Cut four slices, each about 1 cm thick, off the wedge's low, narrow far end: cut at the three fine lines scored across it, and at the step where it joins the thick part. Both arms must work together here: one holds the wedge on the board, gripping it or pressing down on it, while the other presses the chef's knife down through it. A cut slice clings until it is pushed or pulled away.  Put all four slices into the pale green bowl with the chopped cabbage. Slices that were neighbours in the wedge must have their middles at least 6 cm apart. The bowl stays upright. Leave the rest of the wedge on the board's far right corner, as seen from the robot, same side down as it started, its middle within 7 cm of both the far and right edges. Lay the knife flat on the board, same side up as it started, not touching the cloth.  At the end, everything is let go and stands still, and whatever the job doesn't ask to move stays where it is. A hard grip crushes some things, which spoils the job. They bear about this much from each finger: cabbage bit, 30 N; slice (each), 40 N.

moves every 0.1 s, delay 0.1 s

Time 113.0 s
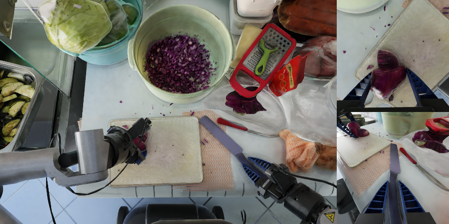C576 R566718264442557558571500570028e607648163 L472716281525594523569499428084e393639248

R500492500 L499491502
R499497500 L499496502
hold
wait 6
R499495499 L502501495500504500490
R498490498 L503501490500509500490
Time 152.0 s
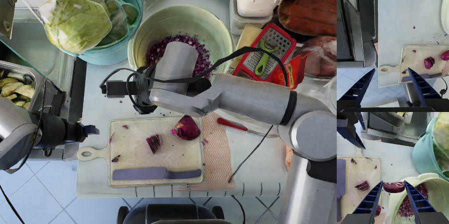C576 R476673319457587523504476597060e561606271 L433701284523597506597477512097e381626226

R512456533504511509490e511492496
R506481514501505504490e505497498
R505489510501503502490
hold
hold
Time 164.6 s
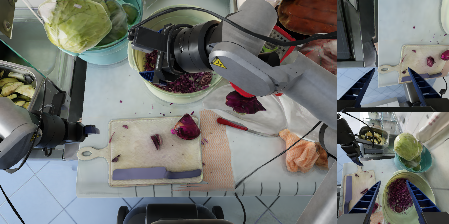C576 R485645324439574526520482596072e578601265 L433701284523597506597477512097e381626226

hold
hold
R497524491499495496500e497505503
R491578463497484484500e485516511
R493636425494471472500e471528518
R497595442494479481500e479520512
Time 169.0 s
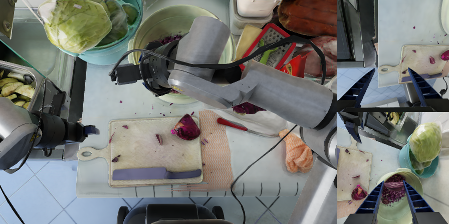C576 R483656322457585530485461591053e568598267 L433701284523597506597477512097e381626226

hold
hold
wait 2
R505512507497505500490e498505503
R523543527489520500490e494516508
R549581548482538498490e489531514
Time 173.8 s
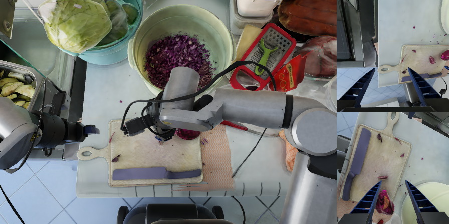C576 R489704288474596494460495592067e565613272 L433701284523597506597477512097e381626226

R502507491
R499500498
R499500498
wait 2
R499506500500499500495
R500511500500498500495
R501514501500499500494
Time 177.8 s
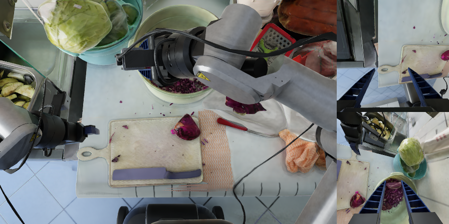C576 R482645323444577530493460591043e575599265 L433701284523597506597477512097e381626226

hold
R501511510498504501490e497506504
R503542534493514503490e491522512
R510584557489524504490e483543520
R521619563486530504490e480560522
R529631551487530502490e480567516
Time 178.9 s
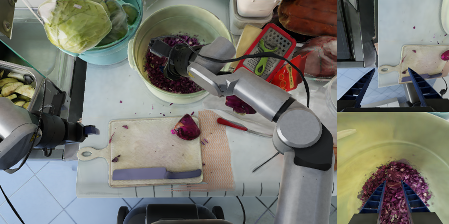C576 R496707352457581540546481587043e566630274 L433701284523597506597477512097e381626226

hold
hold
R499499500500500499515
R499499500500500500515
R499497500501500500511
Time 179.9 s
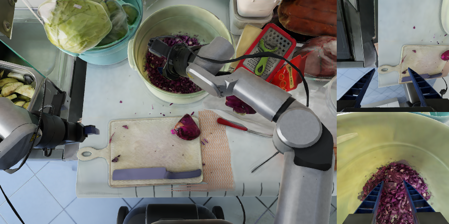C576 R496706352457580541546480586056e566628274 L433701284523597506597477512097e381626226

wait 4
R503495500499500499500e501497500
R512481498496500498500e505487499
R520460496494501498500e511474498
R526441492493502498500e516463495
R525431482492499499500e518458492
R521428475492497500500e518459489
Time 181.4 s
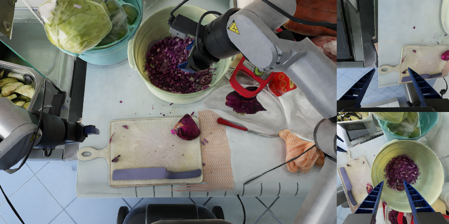C576 R511664334457589518540500592056e576604267 L433701284523597506597477512097e381626226

R500500500
hold
hold
hold
hold
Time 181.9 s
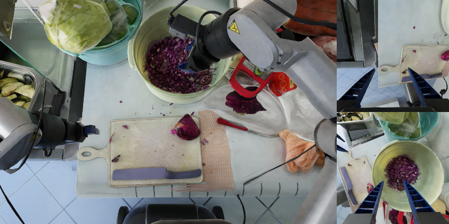C576 R511664333457589518540500592056e576604267 L433701284523597506597477512097e381626226

hold
hold
hold
hold
hold
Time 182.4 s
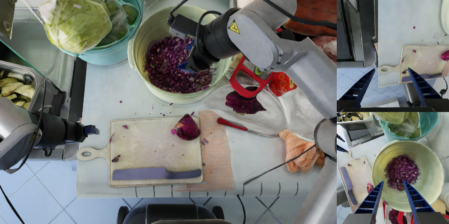C576 R511664333457589518540500592056e576604267 L433701284523597506597477512097e381626226

hold
hold
hold
hold
hold
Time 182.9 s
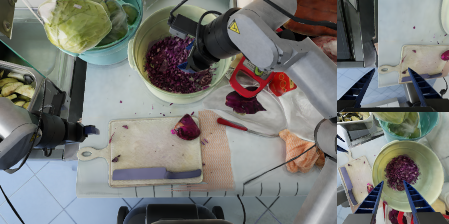C576 R511664333457589518540500592056e576604267 L433701284523597506597477512097e381626226

done
